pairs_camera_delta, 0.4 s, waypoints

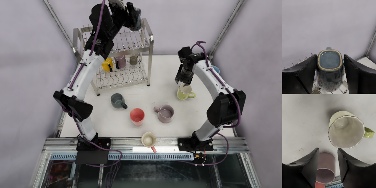R 252 -70 815, 16 18 97, 91 35 -21, 37. L -39 -378 587, 49 -84 23, 87 43 -26, 51. Camera 848, -2 -50 -87

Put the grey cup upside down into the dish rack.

R: position x=+5 y=+8 z=+36 rotation rx=+0.2 ry=-0.1 rz=+0.2 grip=+1 | L: position x=+3 y=+8 z=+31 rotation rx=-4.0 ry=-2.5 rz=+1.0 grip=-41
